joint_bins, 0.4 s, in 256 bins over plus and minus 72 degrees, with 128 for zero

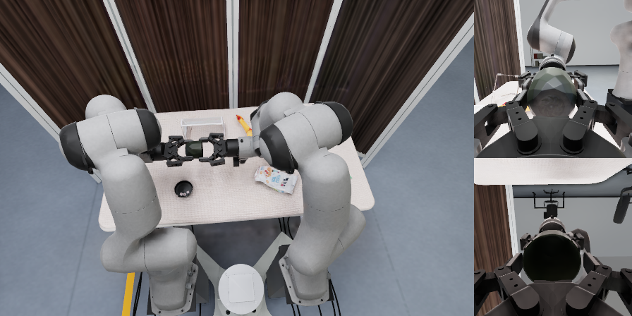R joints 34 21 -16 -138 109 92 -23, 419 127 201, 0 100 -1, -100 0 0, 85. L joints 1 25 23 -133 -72 73 116, 421 166 201, -1 -100 0, -100 1 -1, 66. Camera -192 21 1113, 52 -4 -85, -7 -100 0

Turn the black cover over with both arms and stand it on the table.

128 128 128 128 128 128 128 95 128 128 128 128 128 128 128 79
